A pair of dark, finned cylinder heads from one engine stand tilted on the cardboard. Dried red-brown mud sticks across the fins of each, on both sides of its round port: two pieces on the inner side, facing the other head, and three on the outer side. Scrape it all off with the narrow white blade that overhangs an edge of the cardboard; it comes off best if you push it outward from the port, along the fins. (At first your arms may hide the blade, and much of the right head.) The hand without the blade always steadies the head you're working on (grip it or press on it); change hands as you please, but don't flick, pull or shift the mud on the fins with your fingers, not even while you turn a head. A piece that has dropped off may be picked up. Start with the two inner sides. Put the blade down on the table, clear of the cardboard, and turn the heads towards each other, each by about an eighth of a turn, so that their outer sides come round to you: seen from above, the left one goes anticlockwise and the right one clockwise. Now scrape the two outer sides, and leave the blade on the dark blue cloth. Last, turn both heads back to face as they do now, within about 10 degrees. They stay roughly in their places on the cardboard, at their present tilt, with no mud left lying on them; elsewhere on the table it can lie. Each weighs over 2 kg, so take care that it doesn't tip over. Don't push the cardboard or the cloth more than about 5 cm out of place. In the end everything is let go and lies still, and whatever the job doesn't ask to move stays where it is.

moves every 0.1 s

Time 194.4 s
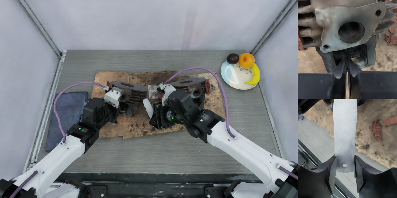C564 R502675305436567538576548544032 L466683326538554575588502453003

R514542427475532476490 L499471462499518513540
R520549429480533471490 L501475467499525519540
R524553432485533468490 L502477472499530523540
R525555437493531467490 L502485477497534526540
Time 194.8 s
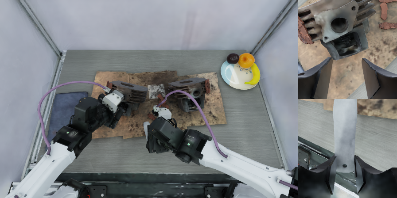C564 R500683282458583536591537520032 L465673319543558569577517438066

R525558443499528466490 L500492479494536528533
R523564452503523468490 L499492483493538527509
R522564461506519471490 L498493486492539527500
R518560475507515479490 L497492489492540524500
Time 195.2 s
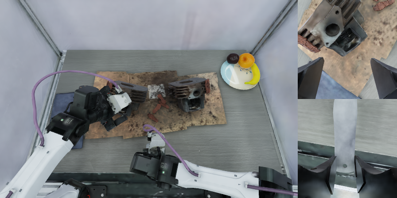C564 R501699264484591538599514506032 L464666318546571553547532417086

R517557484507511484490 L496488491492541522500
R518547494505507488490 L498485496493543519500
R517538499504504491490 L499484500493544516500
R514525502504503493490 L502485508495541512500
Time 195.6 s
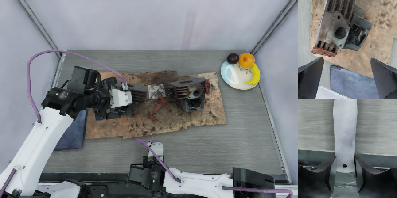C564 R502710260492592539600508501032 L463658324547581536508537407086

R513517503504502493490 L504487514496538510500
R514514503503502492490 L508495515497531506500
R516515502503501491490 L511501514498525504500
R517515502503501490523 L512510503497517502500
